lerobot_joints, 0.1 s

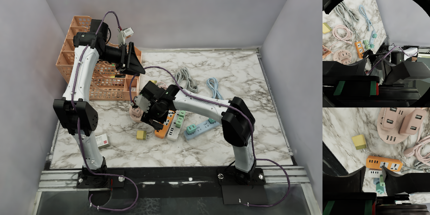R joints 56 114 93 -49 -7 -16, 233 56 91, 8 36 -93, 96 -29 -3, 54. L joints -7 110 121 -79 60 2, 351 123 311, 9 -88 -47, -42 -46 78, 51. Camera -180 46 948, 50 -1 -87, -2 -100 0
{"right_j1.pos": 55.8, "right_j2.pos": 114.0, "right_j3.pos": 93.1, "right_j4.pos": -49.2, "right_j5.pos": -7.0, "right_j6.pos": -16.5, "right_grip.pos": 62, "left_j1.pos": -6.6, "left_j2.pos": 110.0, "left_j3.pos": 121.3, "left_j4.pos": -78.5, "left_j5.pos": 60.4, "left_j6.pos": 2.1, "left_grip.pos": 59}

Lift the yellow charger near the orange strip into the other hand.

{"right_j1.pos": 62.0, "right_j2.pos": 116.8, "right_j3.pos": 92.6, "right_j4.pos": -37.3, "right_j5.pos": -10.3, "right_j6.pos": -20.3, "right_grip.pos": 64, "left_j1.pos": -6.6, "left_j2.pos": 110.0, "left_j3.pos": 121.3, "left_j4.pos": -78.5, "left_j5.pos": 60.4, "left_j6.pos": 2.1, "left_grip.pos": 58}
